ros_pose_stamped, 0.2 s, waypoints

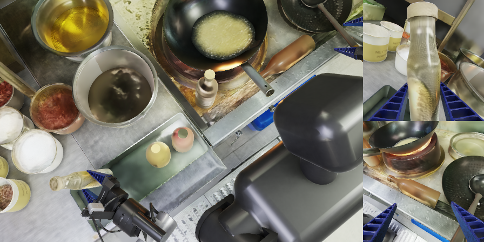R 239 -514 188, 72 40 -57, 48 -88 -1, 103. L 352 452 169, 93 32 -15, 36 -82 44, 54. Camera 109 263 1165, 21 -16 -97, -59 -81 0
right_pose: {position: {x: 0.2393, y: -0.5137, z: 0.1880}, orientation: {x: -0.859, y: -0.218, z: -0.448, w: 0.121}}
right_gripper: {position: 0.1034}
left_pose: {position: {x: 0.3517, y: 0.4519, z: 0.1691}, orientation: {x: 0.700, y: 0.293, z: 0.650, w: 0.042}}
left_gripper: {position: 0.0538}

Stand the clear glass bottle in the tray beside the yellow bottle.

left_pose: {position: {x: 0.3323, y: 0.4040, z: 0.1572}, orientation: {x: 0.692, y: 0.180, z: 0.698, w: 0.048}}
left_gripper: {position: 0.0347}
